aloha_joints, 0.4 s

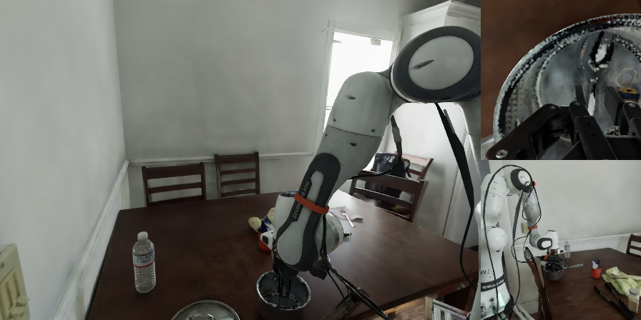R joints 14 21 -7 -148 19 170 -37, 427 26 30, 0 1 -100, -45 89 0, 28. Camera 175 569 590, 60 -77 -22, -78 -62 3
[0.239, 0.362, -0.116, -2.589, 0.326, 2.961, -0.644, 0.32]

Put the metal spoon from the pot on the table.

[0.245, 0.391, -0.119, -2.571, 0.322, 2.967, -0.630, 0.32]
